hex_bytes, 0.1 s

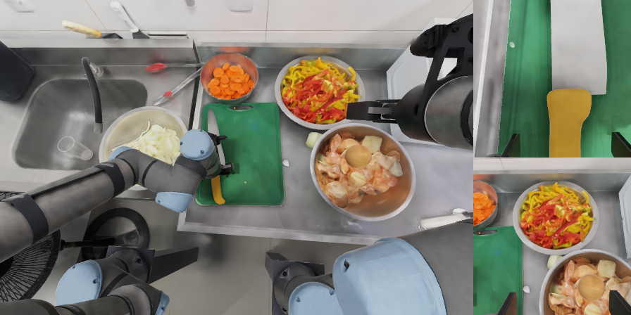R 241 374 212, 5 86 50, 100 -1 -8, 87. L -121 786 200, 0 100 0, 99 0 12, 88. Camera 1020, -5 94 33, 100 5 0

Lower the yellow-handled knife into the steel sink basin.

800800800800800800000800800800800800800000
